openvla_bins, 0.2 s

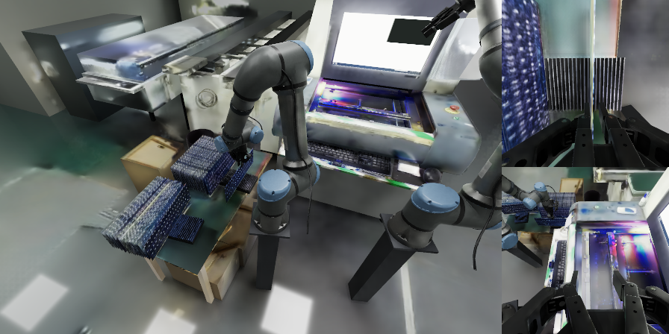R 695 -535 909, -57 44 69, 36 -62 69, 50. L -58 -15 1295, 0 75 66, 92 26 -29, 14. Camera 1007, 0 -75 -67

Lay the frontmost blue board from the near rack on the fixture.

128 128 128 128 128 128 144 128 121 121 128 126 128 57
